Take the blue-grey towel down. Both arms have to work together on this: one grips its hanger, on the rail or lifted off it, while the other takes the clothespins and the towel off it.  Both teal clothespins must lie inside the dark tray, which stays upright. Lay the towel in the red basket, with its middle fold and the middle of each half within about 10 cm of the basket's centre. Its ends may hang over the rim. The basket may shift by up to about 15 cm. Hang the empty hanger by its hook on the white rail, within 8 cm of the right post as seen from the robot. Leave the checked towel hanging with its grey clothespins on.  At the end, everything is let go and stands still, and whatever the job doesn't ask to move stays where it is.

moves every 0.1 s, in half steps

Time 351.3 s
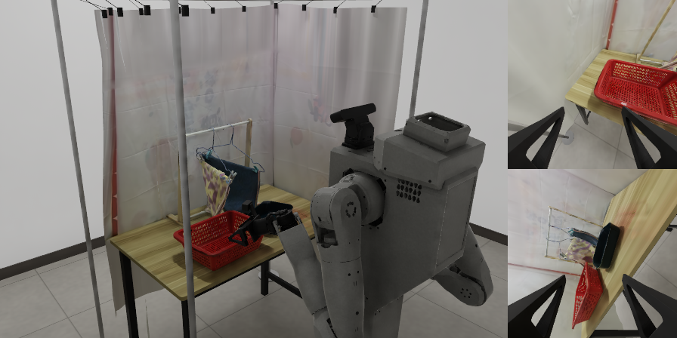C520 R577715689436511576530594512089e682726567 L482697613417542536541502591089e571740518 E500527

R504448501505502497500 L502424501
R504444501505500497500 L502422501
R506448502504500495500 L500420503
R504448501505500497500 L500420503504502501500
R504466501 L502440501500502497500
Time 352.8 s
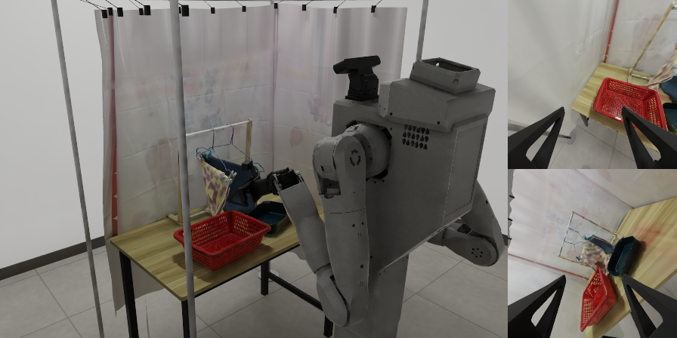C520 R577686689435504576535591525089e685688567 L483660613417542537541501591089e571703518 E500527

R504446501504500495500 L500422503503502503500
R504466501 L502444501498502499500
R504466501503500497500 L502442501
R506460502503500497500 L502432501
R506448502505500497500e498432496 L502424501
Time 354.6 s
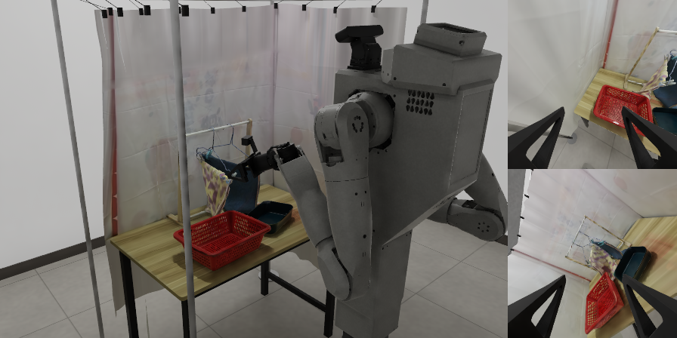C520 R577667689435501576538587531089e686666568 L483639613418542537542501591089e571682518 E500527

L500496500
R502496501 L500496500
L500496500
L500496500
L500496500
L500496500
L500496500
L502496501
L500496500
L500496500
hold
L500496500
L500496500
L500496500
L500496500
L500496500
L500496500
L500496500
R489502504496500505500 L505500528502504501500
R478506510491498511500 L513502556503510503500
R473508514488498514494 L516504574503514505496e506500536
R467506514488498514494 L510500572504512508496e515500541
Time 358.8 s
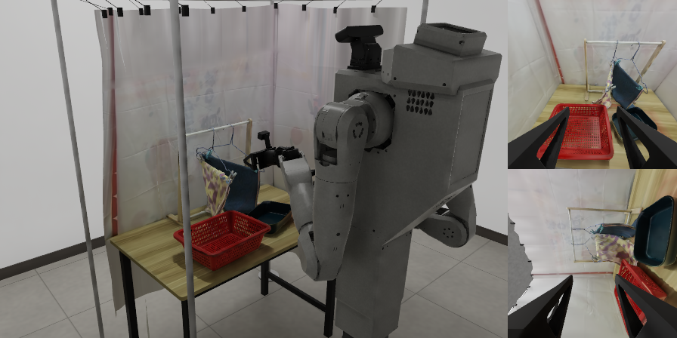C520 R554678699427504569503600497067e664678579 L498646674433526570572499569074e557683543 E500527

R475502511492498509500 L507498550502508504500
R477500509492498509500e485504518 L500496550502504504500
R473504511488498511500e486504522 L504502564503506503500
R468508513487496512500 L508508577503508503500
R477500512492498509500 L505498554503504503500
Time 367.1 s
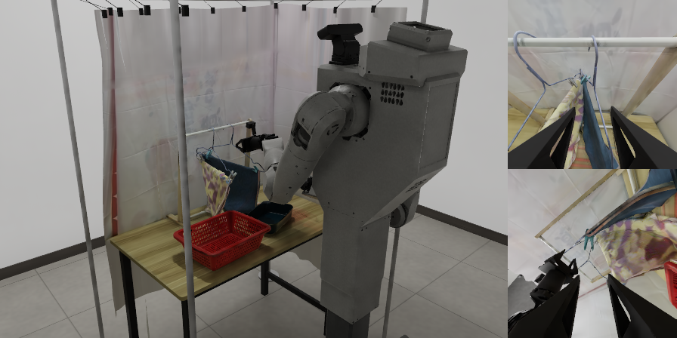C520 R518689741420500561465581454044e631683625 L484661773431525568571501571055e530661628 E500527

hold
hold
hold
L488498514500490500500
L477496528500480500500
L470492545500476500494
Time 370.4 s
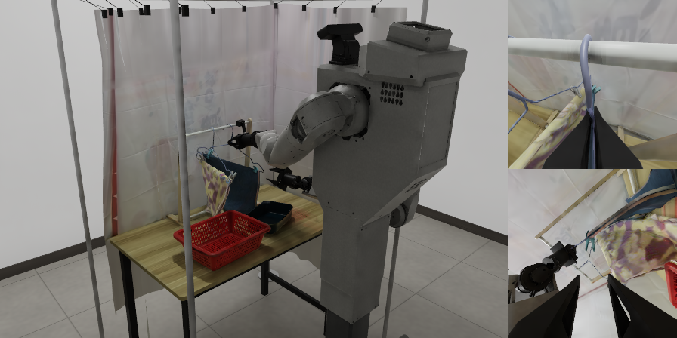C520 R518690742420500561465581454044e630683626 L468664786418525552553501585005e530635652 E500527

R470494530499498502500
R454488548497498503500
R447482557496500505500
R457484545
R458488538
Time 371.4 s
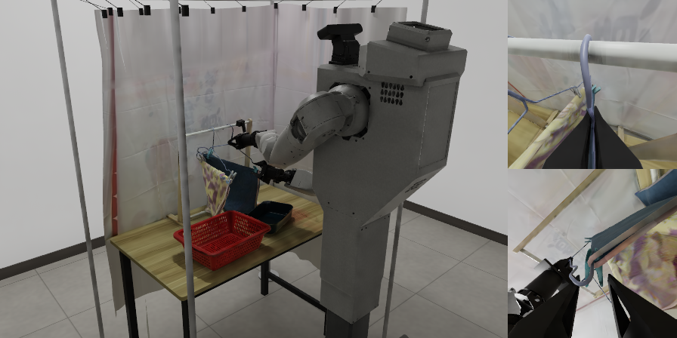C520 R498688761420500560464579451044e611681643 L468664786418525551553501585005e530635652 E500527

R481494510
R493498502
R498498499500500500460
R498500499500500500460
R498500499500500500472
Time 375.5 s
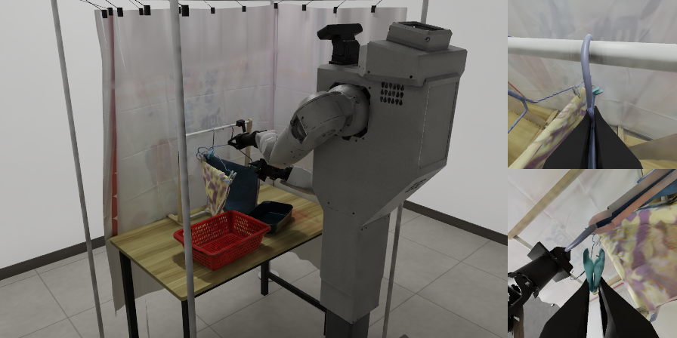C520 R495683753420503560466581452012e610681638 L468664787418525552553501585005e530635652 E500527

R544510456501502477490
R554514449500504472490e579510478
R543508461502504479490e573506494
R544514466502500476490
R550524469500502469490 Le486494498
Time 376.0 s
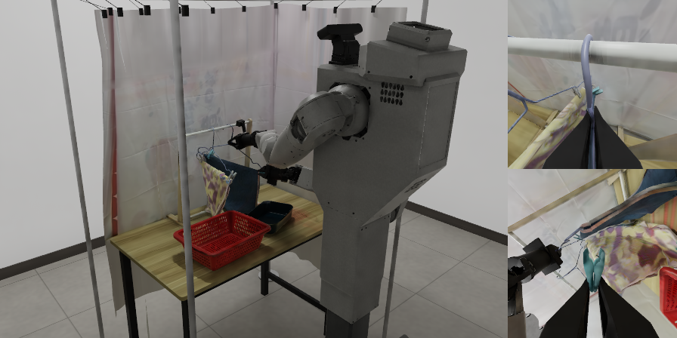C520 R506688743425522562485586452012e624683633 L469663787418525552553501585005e529635652 E500527

R540524465499502467490 L500484500500502500496e478502492
R527538462493500468490e545498509 L497474500499506502496
R519548477490498468490e530498523 L495458496502510504496
R519548490491498467490 L500450494503516505496
R511548499490500468490 L508452491506524508496
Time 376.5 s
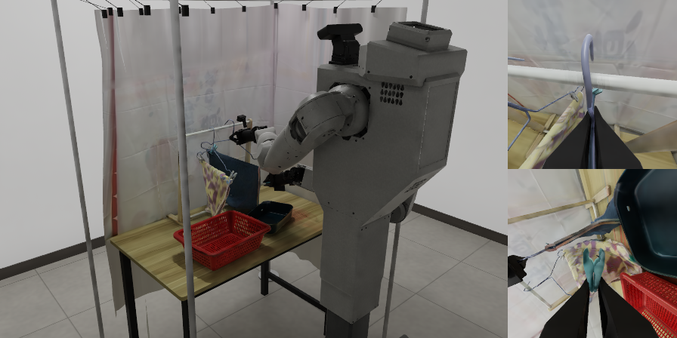C520 R513700736434546560509584446012e632684634 L470658787422525558560502580005e524639648 E500527

R497550495489496470490 L513462487505530509496
R490552499489496470490 L513476485504532508496
R495552506489498470490 L510484482504532508496
R495552506489498470490 L511490483502534507496
R493548502489498473490 L513492487499532507496
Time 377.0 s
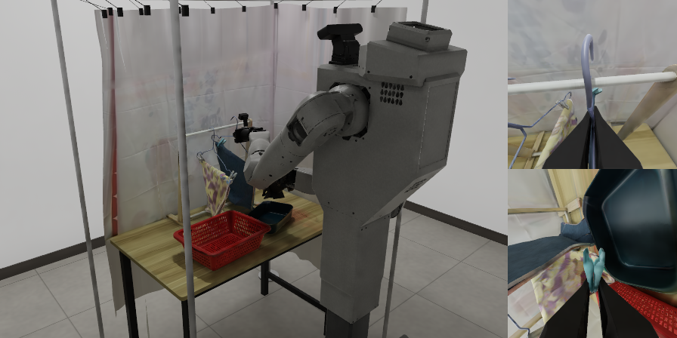C520 R513716734449570551533570437012e628683642 L475652785442519579581503559005e512649634 E500527

R493526505493498484490 L505490491499518504496
R493518505495498488490 L505486494497520503496
R496524502494498485490 L520484498496528502496
R496516502496498489490e494492532 L517482499499520502496
R496500505e504494527 L504484495495518503496
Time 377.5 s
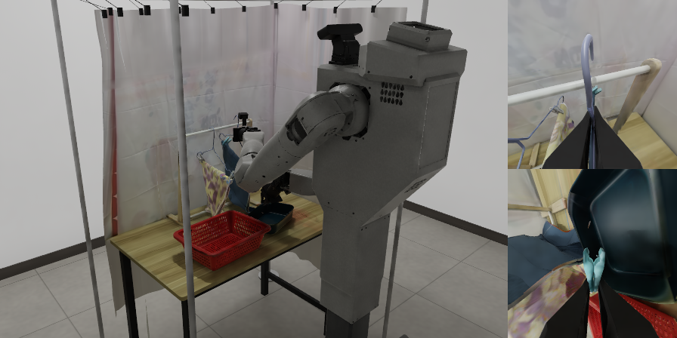C520 R512724733459579546544561434012e625683648 L478651784460520589592508540005e502650627 E500527

R501492508 L511482499490528502496e449476483
R499492507 L510472498489528504496
R496494502 L498468496491520505496
R496494502 L501472498492518504496
R497494500e509494521 L506480500496512502496
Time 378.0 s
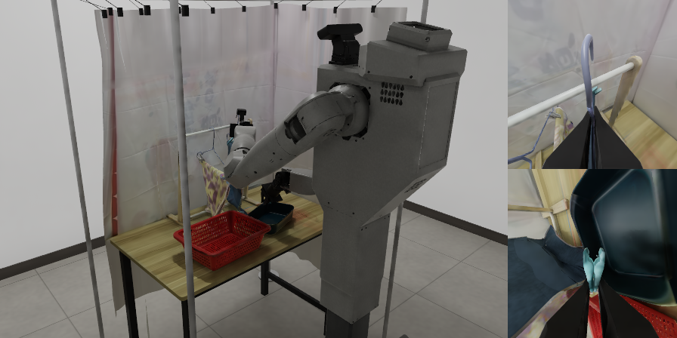C520 R512724734460579546544561434012e626682650 L479648783477528593597512520005e493645624 E500527

R497494500e512494523 L507482501495510503496
R503494505 L513484500493512502496
R503494505 L513480500493512502496
R498498496 L506480500499506502496
R498500496e507494514 L498486499
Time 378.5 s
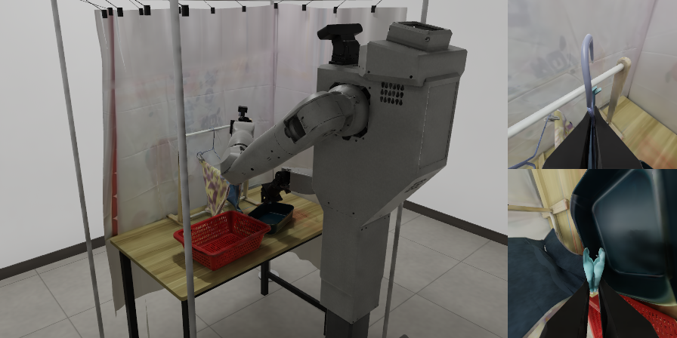C520 R512724734460579546544561434012e627682653 L481646783484533593598515512005e490642624 E500527

Re507494514 L500496500
R502494504 L504496501
R502494504 L506496502
L502494501
L502494501
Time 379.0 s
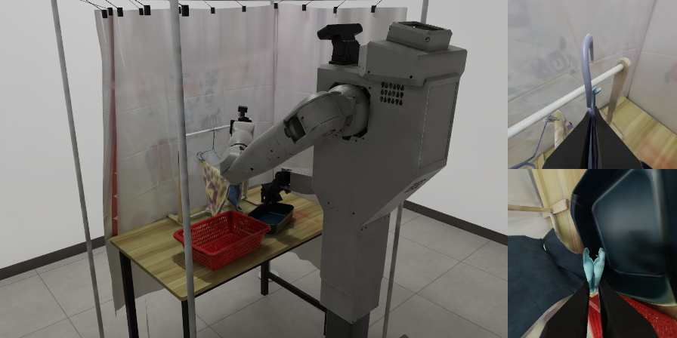C520 R512724734460579546544561434012e627682654 L482645783484532593598515511005e489642624 E500527

hold
hold
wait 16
R496518502495500496490
R492540504491502492490
R486558507486502488490
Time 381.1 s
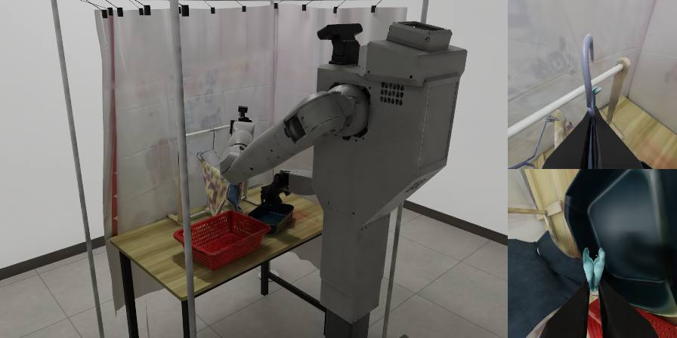C520 R512728736462581545545558433012e626681655 L482646783484532593598515511005e489642624 E500527

R482564503485500487490
R483542501491500492490e472488527
R487536500495500496490e485490521
R495542503
R505544507
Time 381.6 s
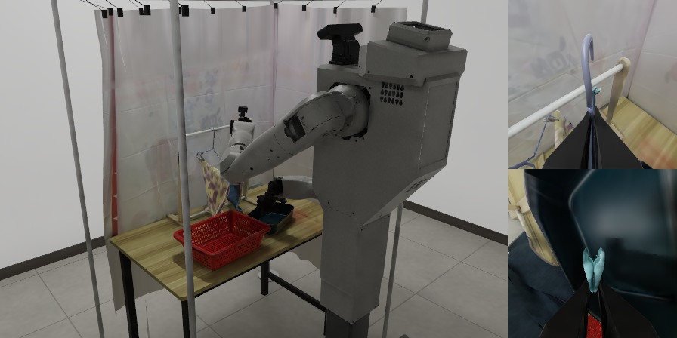C520 R510743737468586539549550429012e619680660 L482646783484532593598515511005e489642624 E500527

R500534497
R494516492
R492502491
R494496495497498500531
R495496496497498500531
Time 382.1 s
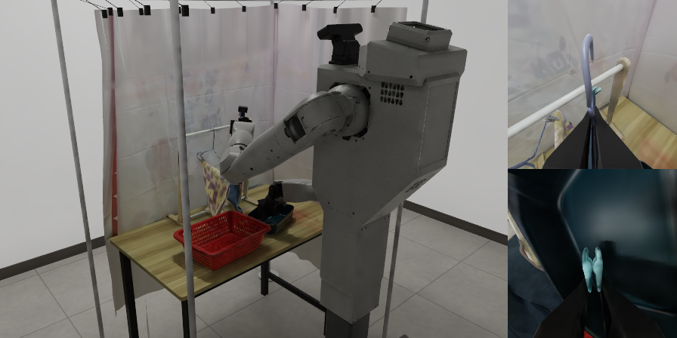C520 R510746736468587538549549428027e618680659 L482646783484532593598515511005e489642624 E500527

R497496497499500502524
R498496496500500500505
R500498494
hold
hold
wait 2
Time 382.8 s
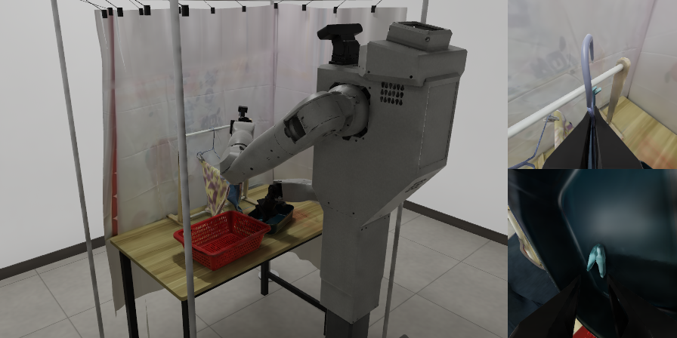C520 R509746736468587538549549428041e618680659 L482646783484532593598515511005e489642624 E500527

R500468500506500505500 L505490507495508503496
R501442498511500509500 L511484512491514508496
R508428496517500511500 L512464507488510508496
R523430501522500511500e559502498 L517454501487502510496
R524438499521500510500e558500499 L525452498487500510496
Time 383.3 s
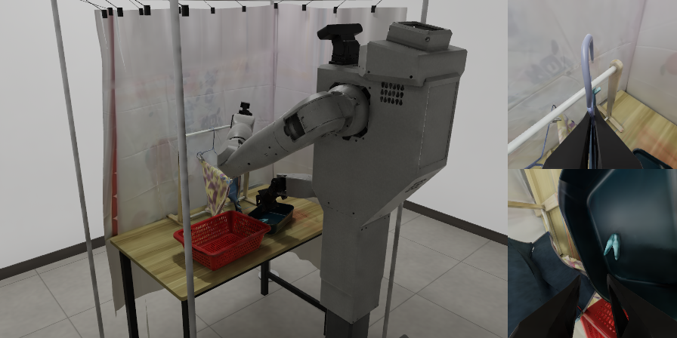C520 R508731735460578547544562435041e626681657 L484641784487541590598521504005e487638627 E500527

R533438499526500506500 L531452479488488498496
R536432501533502507500 L529456459491476489496
R541438495537502505500 L532464449498480475496
R545450490536502501500 L528480448503486469496
R543446492535500498500 L508490447504492464496
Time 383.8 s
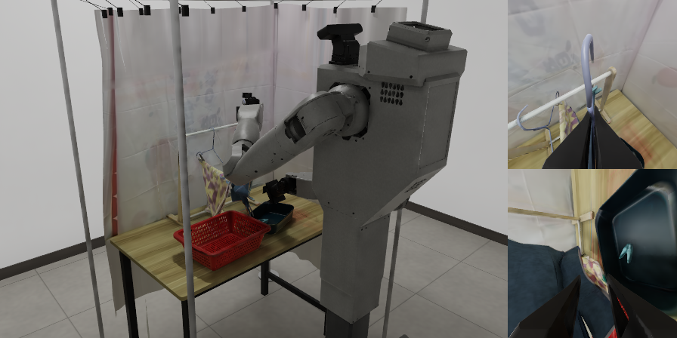C520 R515716734457561567539579453041e638682654 L488631775480547586598508519005e492643626 E500527

R541436498537500500500 L501494449507496464496e495528456
R526456503524500499500e524498478 L496500468505498478496e476504467
R520456504519500495500e512500476 L483492470506500484496
R513440500524502497500 L483488467508502478496
R508442494523500498500 L492488469508502478496
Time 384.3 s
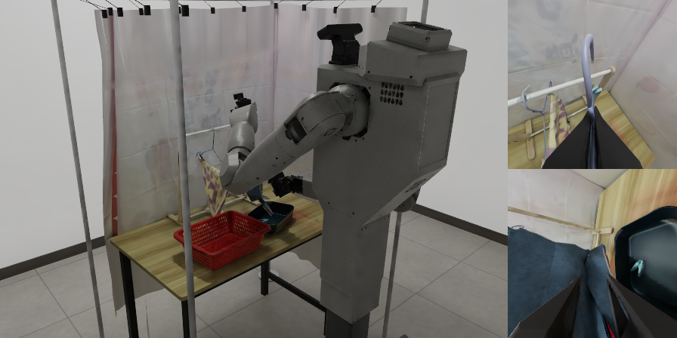C520 R521700734458541581540588476041e645682650 L485628765490545589596482520005e490648617 E500527

R508442499521498494500 L498500472507504480496e474500463
R512432510522500490500e501498490 L495502472506504477496e467496459
R510424513523500491500e494500482 L480498468507504480496
R499422504521500494500 L472490468510502479496
R494430495519498490500 L490496471509506476496
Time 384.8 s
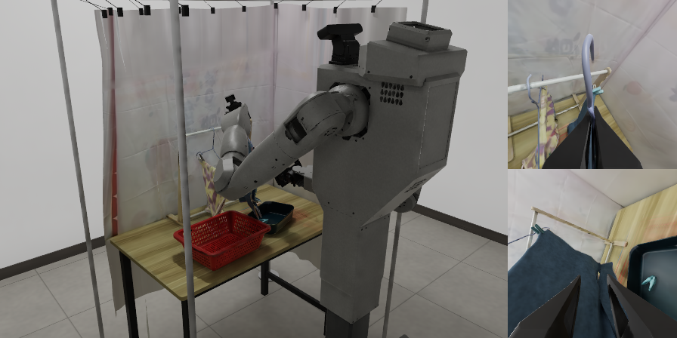C520 R523686736461529587547588491041e646682650 L483628760500540592592464516005e486650610 E500527

R498424506522500490500e485500496 L496502471508506475496e482504459
R500444513515500494500e481502482 L503506481504504485496e478494471
R496448507509502495500 L494504479505504488496
R488440498513500490500 L482492477507502482496
R491422508519500490500e469500490 L489492473509504476496
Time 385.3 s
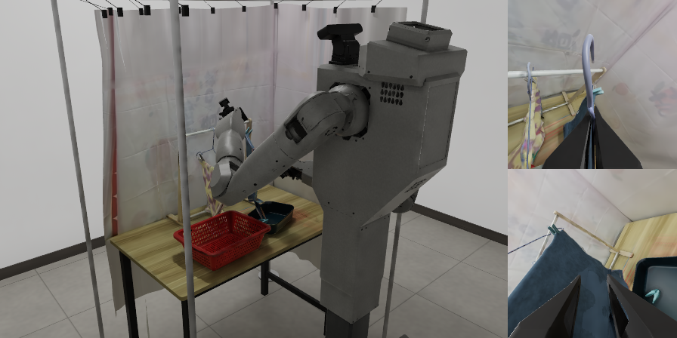C520 R522673735464522590555583502041e643682649 L481628754509534594585448510005e483652603 E500527

R493438515514500496500e468504470 L500502482504504485496e491500474
R489448509507500495500 L498508480504504485496e489500473
R479444503507498488500 L494504476505504481496
R481428516512500486500e442500482 L486496473509502476496
R490436521511502493500e441502458 L496500483506502484496
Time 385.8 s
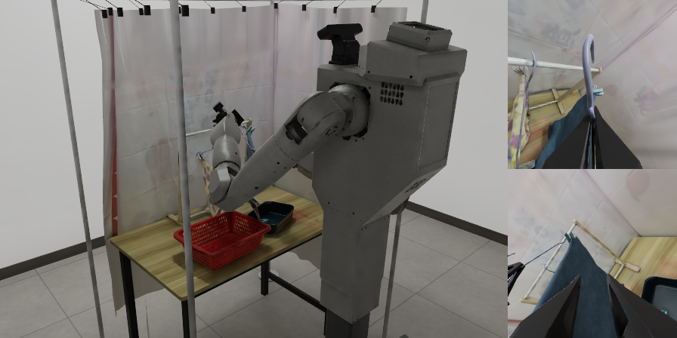C520 R520656741466514593563577512041e633683648 L479629749517526595574433505005e483654596 E500527

R481446513504502493500e428500458 L501506483504502485496
R465450507500500487500 L500502479507502480496e503510474
R468434523502502486500 L495498475509500474496e507512470
R481442526506502492500e432490485 L496502483504500485496
R480446527502504491500e418488470 L494500485503500490496
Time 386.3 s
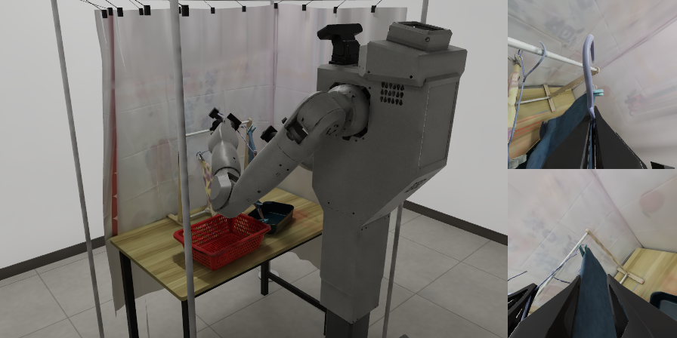C520 R516642746469514594571569513041e617682646 L478631745520519596564423502005e484657591 E500527

R471468515493504486500e412484471 L502498488505502488496
R460462511495500488500 L502496488505502488496
R470450520501502493500 L503498490505500491496
R488464521501502496500e451484496 L502496491504500493496
R490478515500502494500e453484481 L504494495
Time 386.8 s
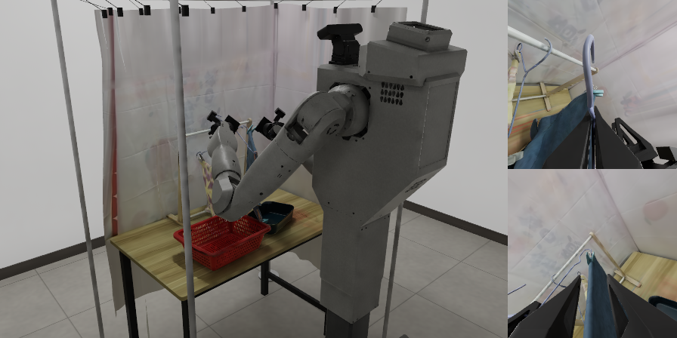C520 R510635750472519594577563510041e602679644 L477632743520516597558419501005e486659589 E500527

R486486504497502495500 L504494498
R480486502 L504492498
R489480509501500496500 L504492498
R494480510e471486494 L503494500
R492484509500502494500e468486489 L501496498
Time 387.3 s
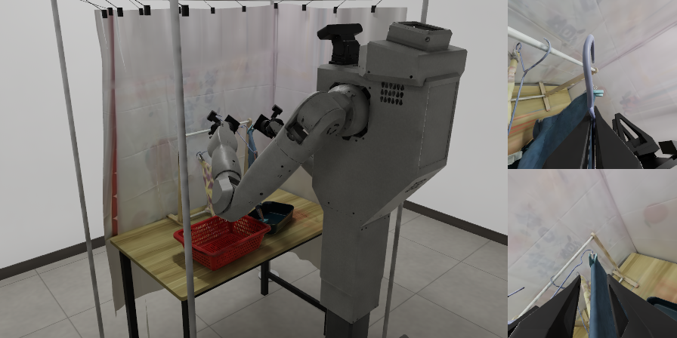C520 R508633752474522594580560508041e596677643 L477631743521515597558419500005e486659589 E500527

R488486505
R485484503
R496488505 L502496501
R499496502 L500496500
L500496500
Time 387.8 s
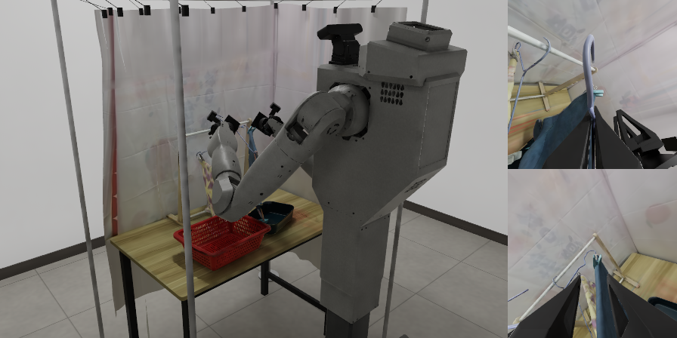C520 R506631752474522594580560508041e592676643 L478631742521515597558418500005e486659589 E500527

hold
hold
hold
L500496500
hold
hold
L500496500
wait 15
R498508521
R495518543500498503500
R492524562500496506500
R492522569500496506500
R494512545
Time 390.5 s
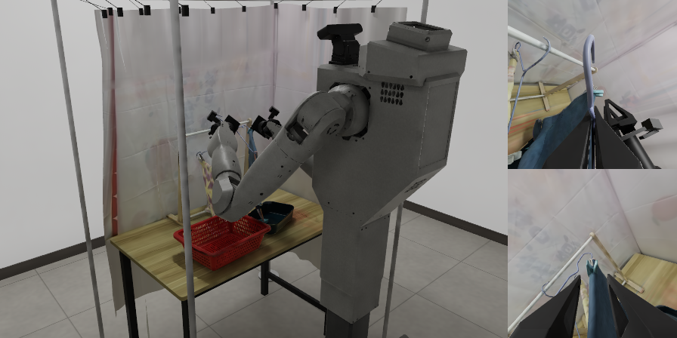C520 R505638764472522593579561509041e592675648 L478631742521515597558418500005e486659589 E500527

R492502538
R484500541
R484502544
R492498540e499488541
R495496522e505494528
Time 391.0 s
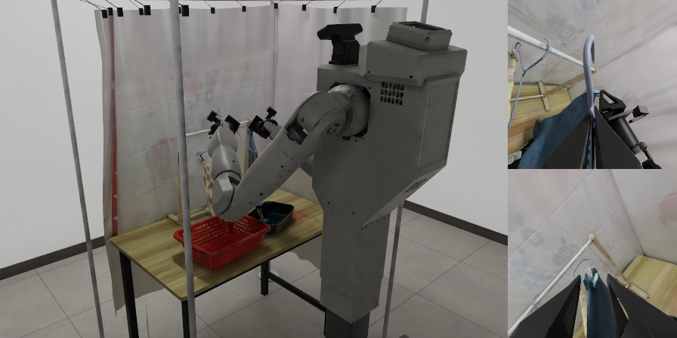C520 R502639772472522593579561509041e590673654 L478631742521515597558418500005e486659589 E500527

R501494511
R500492503502500501460
R500494500502500501460
R500494500500500500475
R498496499499500502491 L500496500
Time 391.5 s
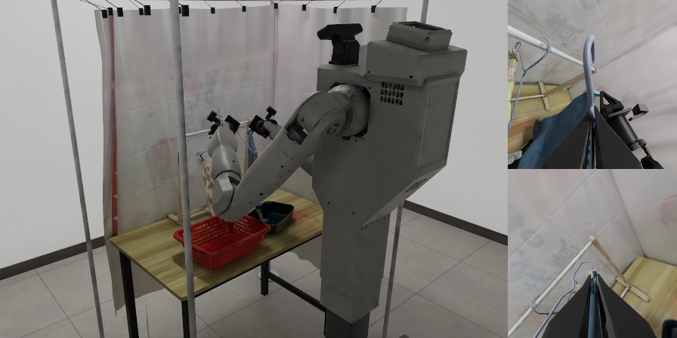C520 R502639773472521594579561510010e591673656 L478631742521515597558418500005e486659589 E500527

R500494500499500502491 L500496500
R500496500500500500491 L500496500
hold
L500496500
R511482499 L500496500
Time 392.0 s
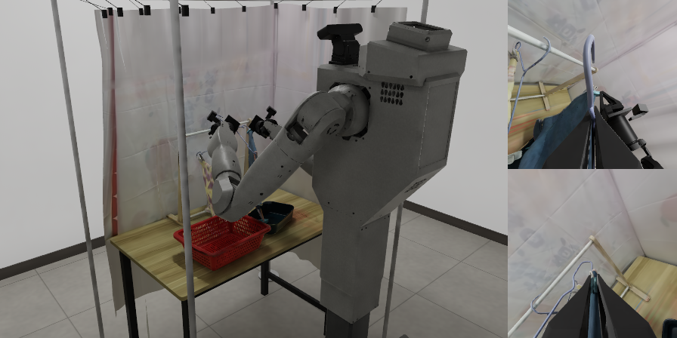C520 R502639773472521593578561510010e591673656 L478631742521515597558418500005e486659589 E500527

R524466499 L500496500
R530456499
R533458504
R520472504
R509488502
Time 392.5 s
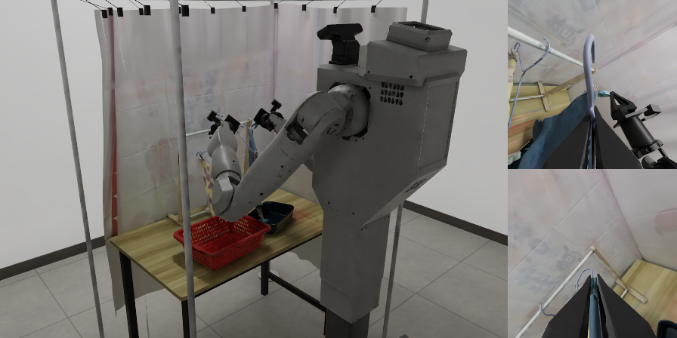C520 R508631773472521594578562510010e592673656 L478631742521515597558418500005e486659589 E500527

hold
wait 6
R517504480500496500491
R533512460500492500491
R548524449501490498491
R551532446500488497491
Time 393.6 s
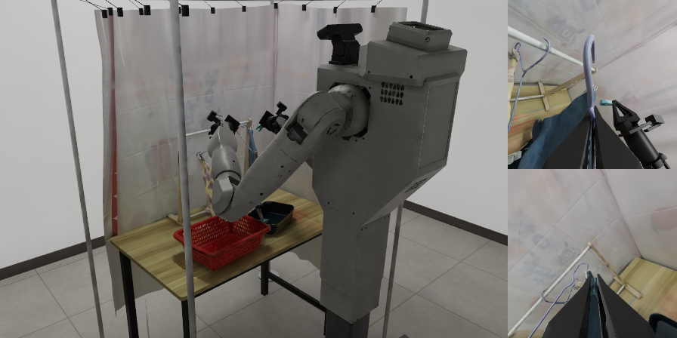C520 R514633766467521592578561514010e600677652 L478631742521515597558418500005e486659589 E500527

R551528446501488498491
R531514466501494498491
R526526469498494496491
R525534464498490493491
R536542457498488493491
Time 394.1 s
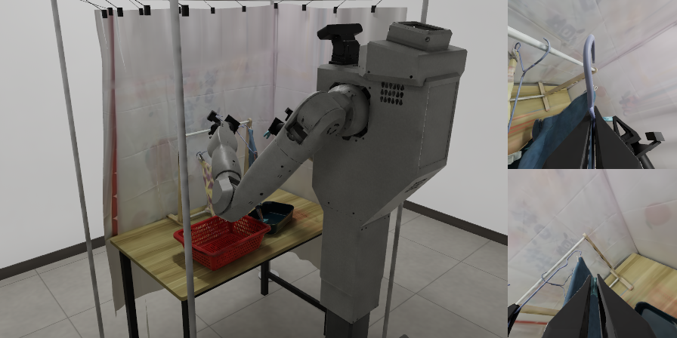C520 R521638758461521589578560520010e612681645 L478631742521515597558418500005e486659589 E500527

R535566462495488488491
R527572471493490486491e549504460 L502496501
R522568474493492486491e541502464 L500496500
R517568477493492486491
R510568482493492486491 L500496500
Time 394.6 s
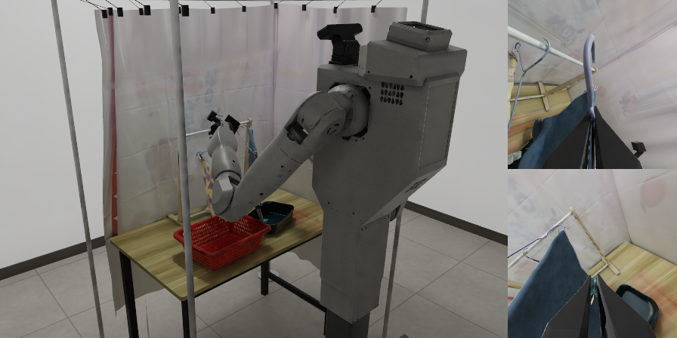C520 R528658749456532584582551524010e625683636 L478631742521515597558418500005e486659589 E500527

R512572489493494484491 L500496500
R506546492495496490491
R504546493495494490491
R502558491493494486491e509496486
R505572491492494485491e509496486
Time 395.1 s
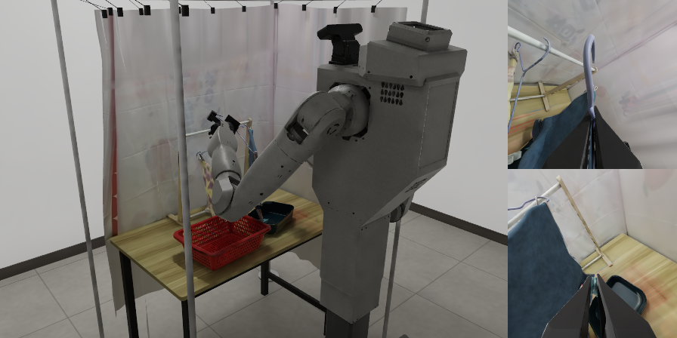C520 R529672748455541579586544526010e630684636 L478631742521515597558418500005e486659589 E500527

R503550490494496492491
R504548493495496490491
R504558493493494486491
R506572492493494484491
R504544495496496489491
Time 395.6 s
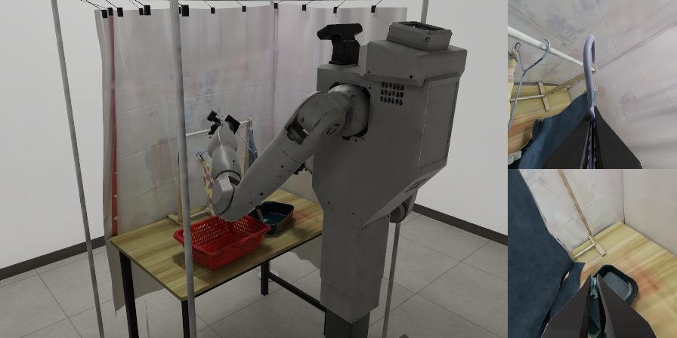C520 R530687746457551575589536527010e633684635 L478631742521515597558418500005e486659589 E500527

R504544493496496489491
R502558491495494488491e501496493
R503572490492492485491e501496493
R505548491493496489491
R504542493495496490491
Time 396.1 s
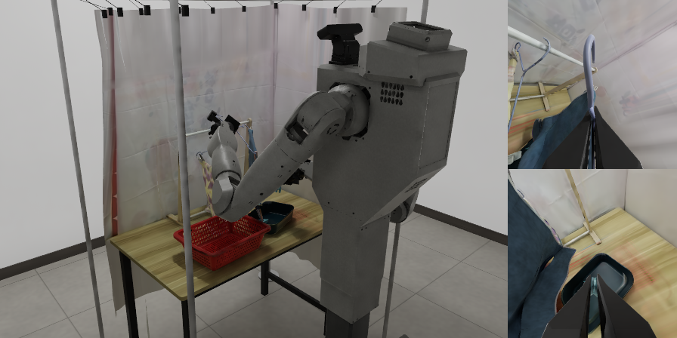C520 R531701744459559570591529529010e634684634 L478631742521515597558418500005e486659589 E500527

R502546494496496489491
R504554495495496488491
R504544495496496489491 L500496500
R501524498498496493491
R498516499
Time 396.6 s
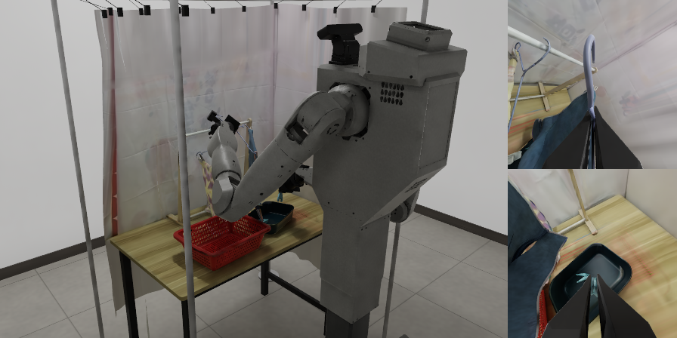C520 R532712742462565566592523531010e635684635 L478631742521515597558418500005e486659589 E500527

R500514500498498496491
R498516499 L500496500
R498512499498498496491
R498510499
R500510500500498497491e491496495
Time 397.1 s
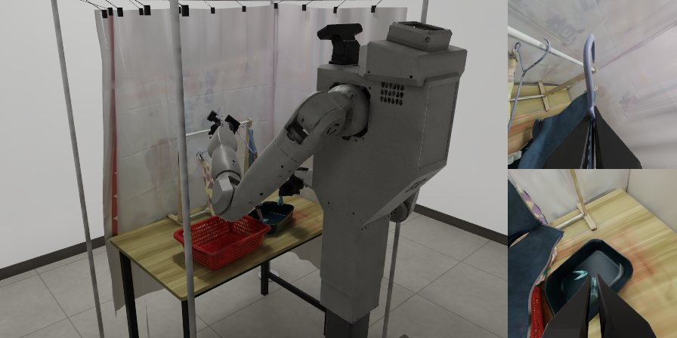C520 R532716742463567564592520532010e635684636 L478631742521515597558418500005e486659589 E500527

R500510500500498497491e491496495
R498510499498500496491
R495504496
R494498498
R496494499
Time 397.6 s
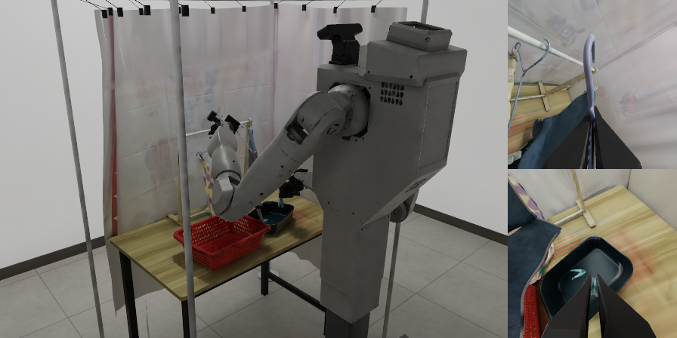C520 R533718742464568563593519533010e634684635 L478631742521515597558418500005e486659589 E500527

R497494500
R497494500
R497494500
R500496500
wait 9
R500496500
hold
hold
hold
hold
hold
hold
hold
hold
R493516512496498499492
R488534524491498495492
R480546536488500493492
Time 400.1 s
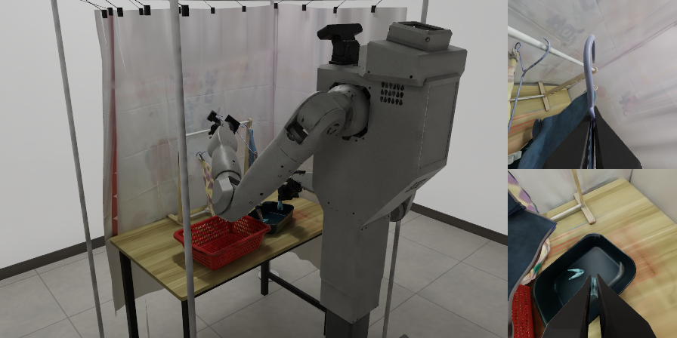C520 R532723743465571561593517533009e632684637 L478631742521515597558418500005e486659589 E500527

R477546543488502495492
R476536535490500497492
R480540520491500498492
R487548515
R492544506e496494523
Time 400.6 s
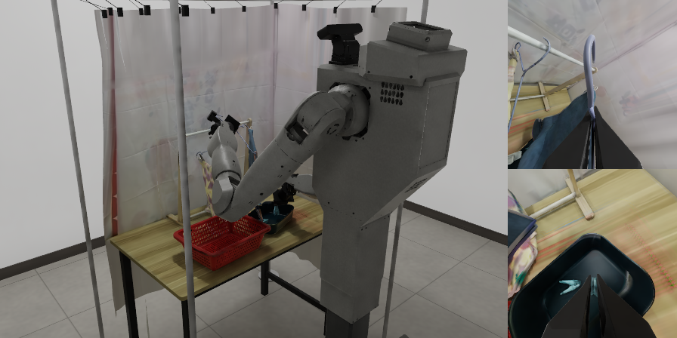C520 R527735751468576556594516531009e624683646 L478631742521515597558418500005e486659589 E500527

R500536500e504494517
R502516501
R505502507
R503496505500500500534
R500494503500500500534
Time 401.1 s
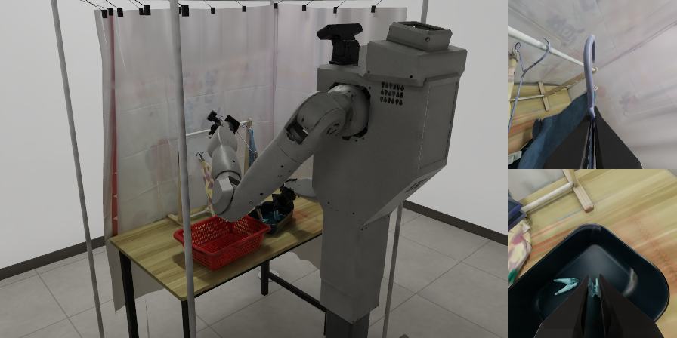C520 R527740750468577556594516531027e624683647 L478631742521515597558418500005e486659589 E500527

R500496503500500500525
R499496502500500500505
hold
hold
hold
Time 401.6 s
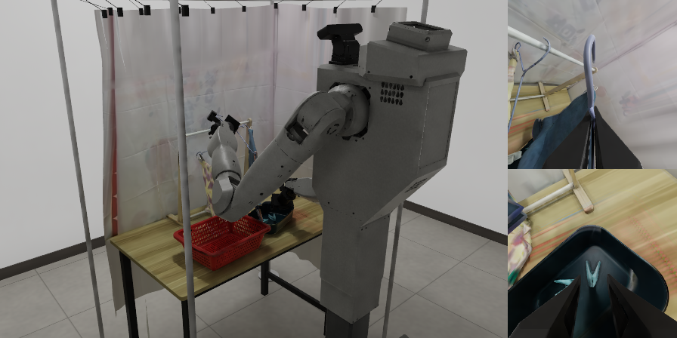C520 R527739751468577556594516531041e625683647 L478631742521515597558418500005e486659589 E500527

L500496500
hold
R501470498503500503500
R504442495507500504500
R503408490510500513500
R507394485509498518500
R511402478499496526500
